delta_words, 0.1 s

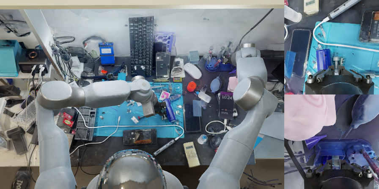R 460 1230 699, -1 89 45, -100 0 -2, 18. L 124 1257 404, 43 90 -6, -90 41 -17, 11. Camera 1269, 1 93 38, 100 -1 0

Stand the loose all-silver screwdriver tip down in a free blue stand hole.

R right 0 tipaway 0 close 14 L right 0 tipaway 0 close 1
